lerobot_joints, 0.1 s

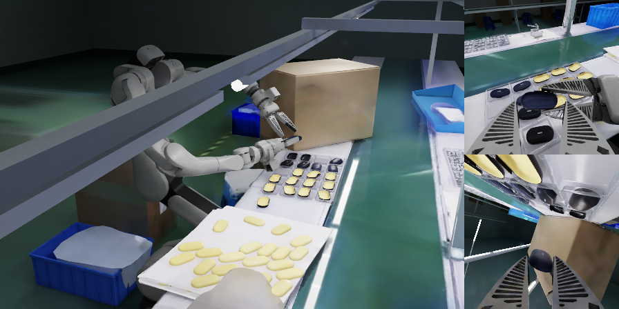R joints -45 -21 -74 -84 -155 -12 -3, 525 309 143, 38 93 0, -88 36 -33, 46. L joints 130 67 -55 -132 -80 55 0, 499 335 170, 73 -27 -63, -37 -93 -3, 89. Camera 971 -1660 803, -33 88 -34, 94 35 0
{"right_j1.pos": -44.9, "right_j2.pos": -20.9, "right_j3.pos": -74.3, "right_j4.pos": -83.7, "right_j5.pos": -155.0, "right_j6.pos": -11.8, "right_j7.pos": -3.5, "right_grip.pos": 38, "left_j1.pos": 129.7, "left_j2.pos": 66.8, "left_j3.pos": -54.9, "left_j4.pos": -131.5, "left_j5.pos": -80.2, "left_j6.pos": 54.7, "left_j7.pos": -0.1, "left_grip.pos": 74}

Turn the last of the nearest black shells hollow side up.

{"right_j1.pos": -44.8, "right_j2.pos": -20.9, "right_j3.pos": -74.4, "right_j4.pos": -83.8, "right_j5.pos": -155.0, "right_j6.pos": -11.9, "right_j7.pos": -3.4, "right_grip.pos": 29, "left_j1.pos": 128.9, "left_j2.pos": 69.3, "left_j3.pos": -51.5, "left_j4.pos": -129.6, "left_j5.pos": -78.8, "left_j6.pos": 51.5, "left_j7.pos": 0.0, "left_grip.pos": 75}
